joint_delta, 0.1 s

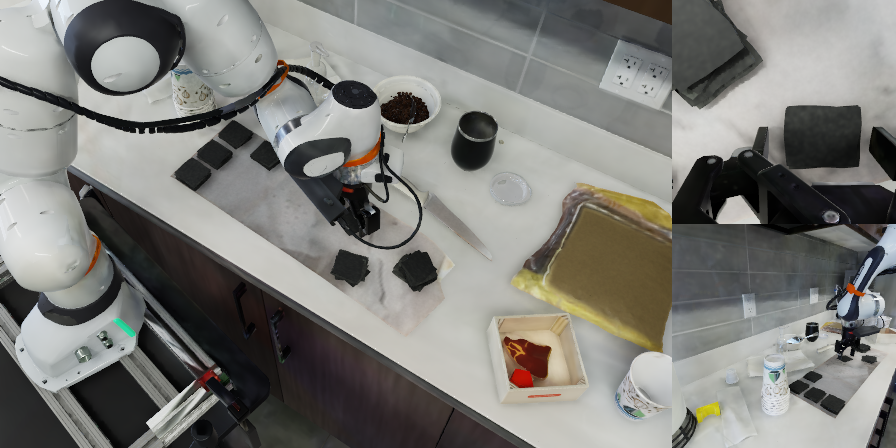R joints -16 19 -3 -138 1 158 -10, 468 -164 11, 0 -1 -100, 17 99 -1, 77. Camera -50 -661 1043, 39 41 -82, 72 -69 0

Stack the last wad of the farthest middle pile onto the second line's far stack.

R495503507502504500494500
